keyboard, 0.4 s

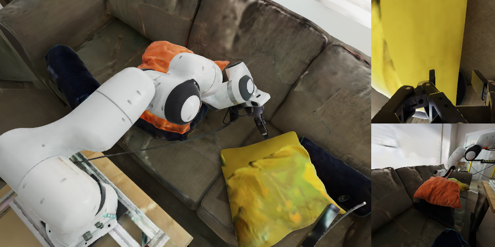R 356 1039 472, 48 69 -54, 15 54 83, 52. Camera 1316, 0 89 45, 100 0 0

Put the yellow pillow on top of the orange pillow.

> a1 f28 s19 k1 e1 j1 x1
